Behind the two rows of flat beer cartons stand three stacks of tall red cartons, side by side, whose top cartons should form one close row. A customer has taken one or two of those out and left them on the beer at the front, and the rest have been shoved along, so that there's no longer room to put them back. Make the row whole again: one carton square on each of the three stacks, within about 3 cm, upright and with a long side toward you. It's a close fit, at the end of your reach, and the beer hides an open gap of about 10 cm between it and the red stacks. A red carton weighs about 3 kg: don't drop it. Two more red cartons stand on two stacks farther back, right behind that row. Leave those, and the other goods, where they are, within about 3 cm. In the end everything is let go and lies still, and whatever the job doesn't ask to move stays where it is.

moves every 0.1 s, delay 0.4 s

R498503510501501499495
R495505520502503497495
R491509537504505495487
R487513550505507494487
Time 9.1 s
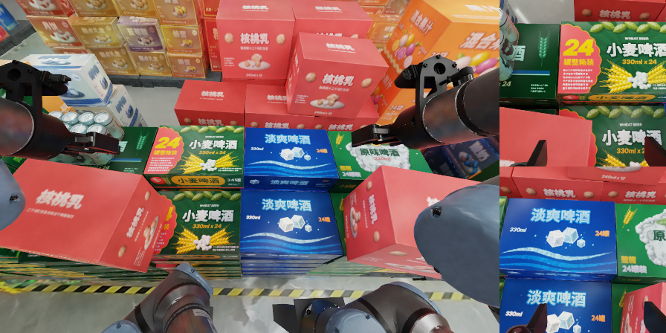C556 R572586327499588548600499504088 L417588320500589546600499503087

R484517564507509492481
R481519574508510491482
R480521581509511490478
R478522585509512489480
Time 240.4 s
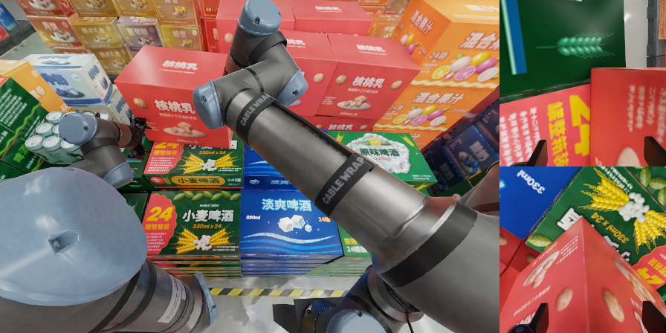C556 R481607383470590533426500433087 L404647380504580560506440580087

R486513488514474484500 L496499504
R486513489514474484500 L497499504
R486513489514474484500 L497500504
R485512489514474483500 L497500504
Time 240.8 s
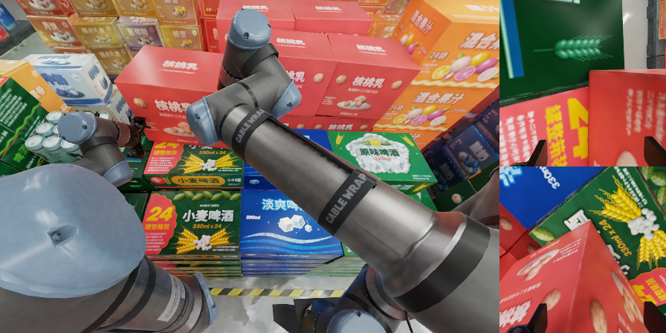C556 R479609380474589537440515421088 L403647381505580560506440580087

R500500500500500500500 L500500500
R500500500500500500500 L500500500
R506495504498504503500
R507495504498504502500
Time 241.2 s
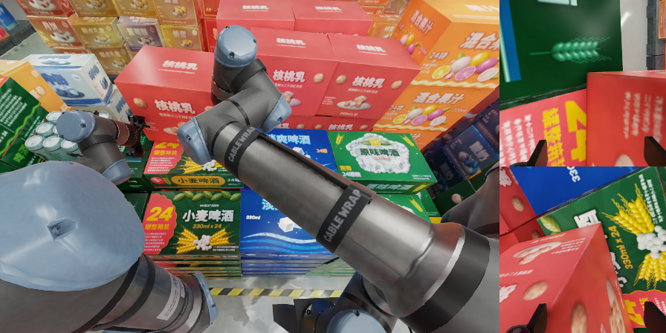C556 R476612378478588542459531414088 L402647382505580560507440580087

R506497503
R503498502
R502499501
hold
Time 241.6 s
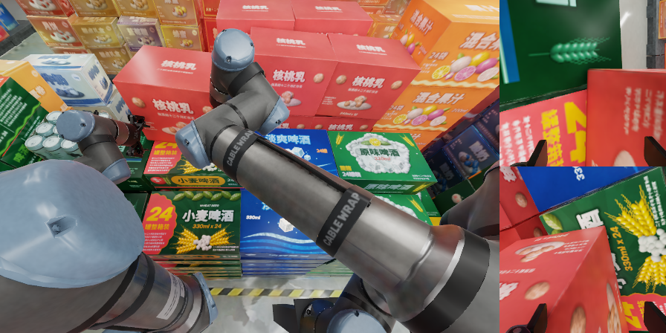C556 R476612377479588543462533413088 L402647382505580560507440580087

hold
hold
hold
R500500494 L499499501
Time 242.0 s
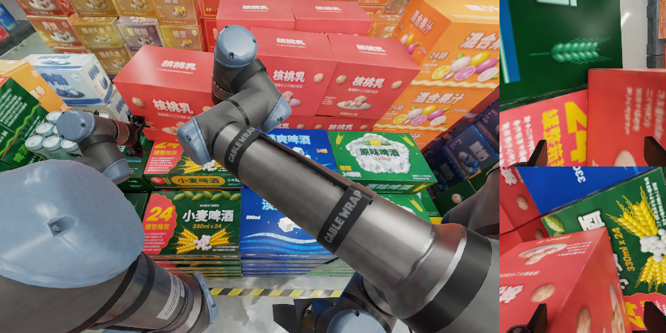C556 R477612378479588543461532414088 L402647382505580560507440580087

R501500490 L498500502
R501500482500499500500 L497500502
R502500475 L496500503
R502502470502495499500 L496500503
R501503466503492498500 L496501503500501500500
R498505467505486496500 L496501503
R496506468506482494500 L496501503
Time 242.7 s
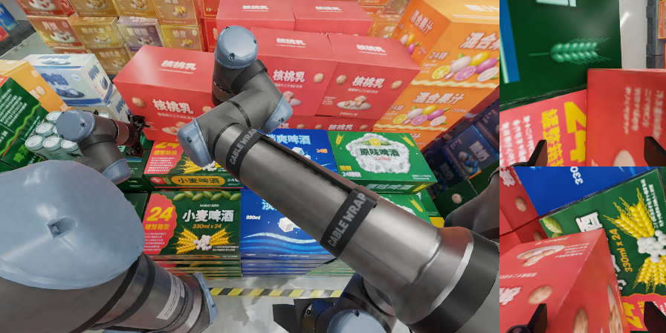C556 R477612376479588542461532414088 L402646382505580560507440580087

R491508475507478492500 L495501503
R487509482508476490500 L495501504
R482510492510475487500 L495501504500501500500
R479511499512475485500 L495501504
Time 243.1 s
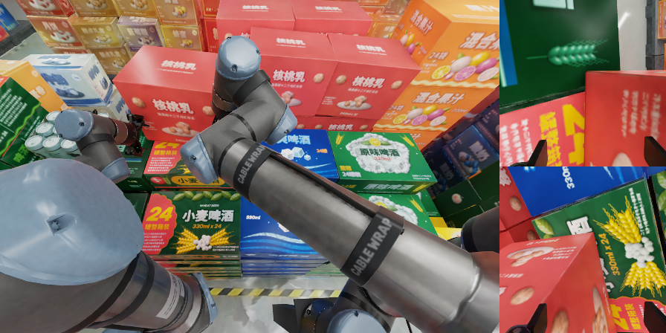C556 R477613369478588542467534412088 L401646383505580560507440580087

R476512507514476484500 L495501504
R474515513515478483500 L495501503
R475516517515481484500 L495501503500501499500
R476518520515483485500 L495501503
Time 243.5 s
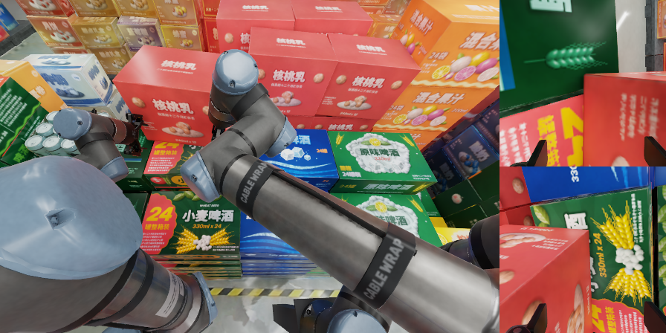C556 R475615364476587543487541410088 L400646383505580560508440580087

R480517522514487488500 L496501503
R485517523512489491500 L496502503
R490514523508493494500 L496502503
R495512522505495496500 L497502503500501500500
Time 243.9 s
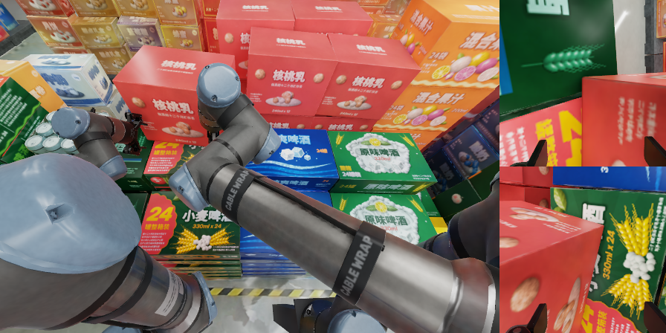C556 R469618367479584549509552415088 L399646384505580560508440579087

R498510519503498498500 L497501502
R500507518 L497501502
R500504513 L498501502
R500502508 L498501501
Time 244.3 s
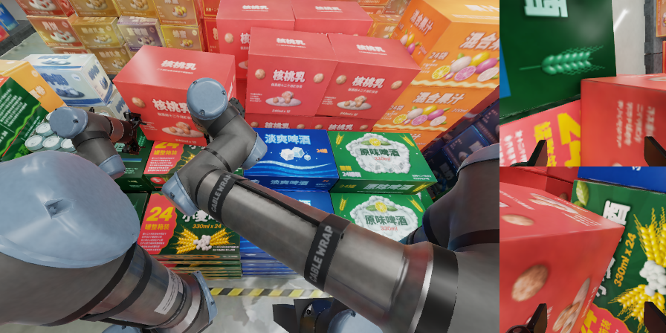C556 R465622372481581556522559422088 L398646385506580560508440579087

R500501505 L499502501
R500500502 L499502501
hold
hold
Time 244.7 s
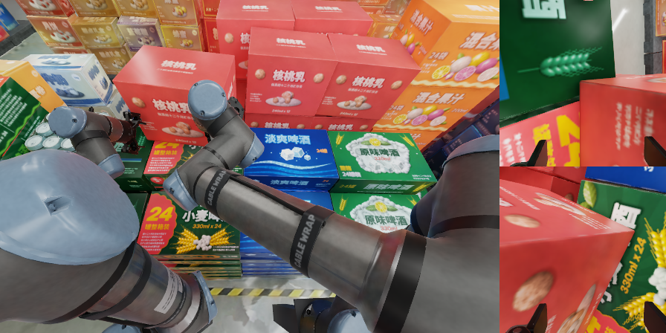C556 R465624376482580557524560423088 L397646385506580560509439579087

hold
hold
hold
hold
